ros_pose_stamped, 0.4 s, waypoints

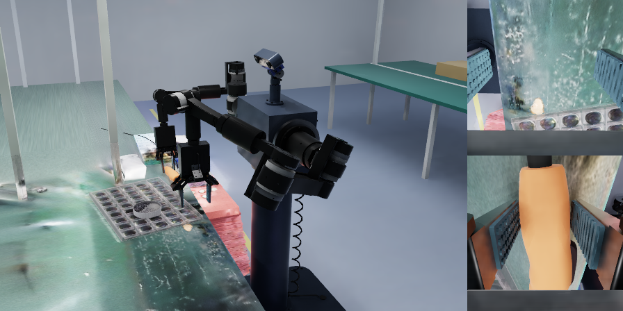R 340 -549 28, -1 21 -98, -100 -3 1, 40. L 399 173 187, 0 -1 -100, 100 1 0, 81. Base. Camera 747 1531 862, -31 -89 -34, -94 33 0
right_pose: {position: {x: 0.3399, y: -0.5491, z: 0.0279}, orientation: {x: -0.714, y: 0.692, z: 0.079, w: 0.071}}
right_gripper: {position: 0.0405}
left_pose: {position: {x: 0.3993, y: 0.1731, z: 0.1867}, orientation: {x: 0.705, y: 0.709, z: -0.004, w: 0.003}}
left_gripper: {position: 0.0808}
base: {forward: 0.0000, left: 0.0000, turn_left: 0.000}

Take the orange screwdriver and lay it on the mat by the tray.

right_pose: {position: {x: 0.3404, y: -0.5491, z: 0.0245}, orientation: {x: -0.714, y: 0.692, z: 0.080, w: 0.071}}
right_gripper: {position: 0.0000}
left_pose: {position: {x: 0.3994, y: 0.1728, z: 0.1867}, orientation: {x: 0.705, y: 0.709, z: -0.004, w: 0.003}}
left_gripper: {position: 0.0844}
